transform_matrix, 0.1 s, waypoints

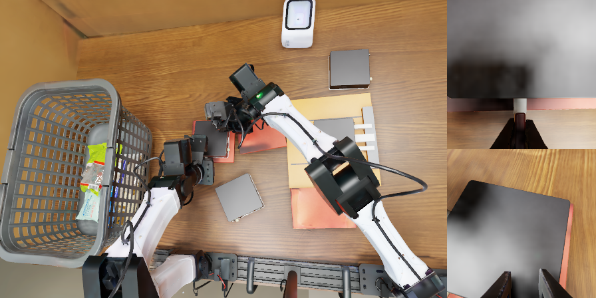R 388 205 49, -18 75 -64, 97 22 -1, 21. L 276 256 30, 36 -2 -93, -4 -100 0, 6. Camera 145 -11 858, 21 24 -95, 4 -97 -24
right matrix: -0.138 0.974 -0.178 0.388 0.623 0.225 0.749 0.205 0.770 -0.007 -0.638 0.049; gripper: 0.021
left matrix: 0.933 -0.041 0.357 0.276 -0.038 -0.999 -0.015 0.256 0.357 0.001 -0.934 0.030; gripper: 0.006

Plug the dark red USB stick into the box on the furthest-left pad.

right matrix: -0.126 0.976 -0.177 0.387 0.651 0.216 0.728 0.201 0.749 -0.023 -0.662 0.037; gripper: 0.020
left matrix: 0.931 -0.032 0.364 0.292 -0.030 -0.999 -0.012 0.256 0.364 0.001 -0.931 0.031; gripper: 0.000
